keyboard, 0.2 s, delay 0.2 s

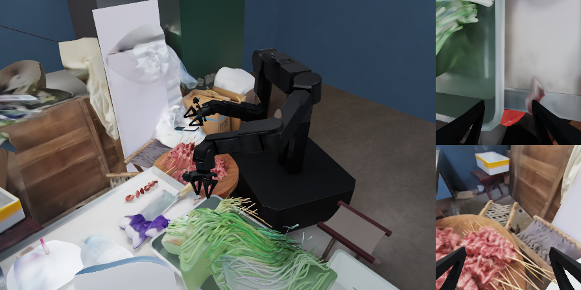R -167 910 1578, -87 35 -33, -36 0 93, 99. L -61 903 968, -3 91 -42, -74 26 62, 57. Camera 1116, 0 56 83, 100 0 0

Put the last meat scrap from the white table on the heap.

L> a5 f4 w7 i1 j2 x13
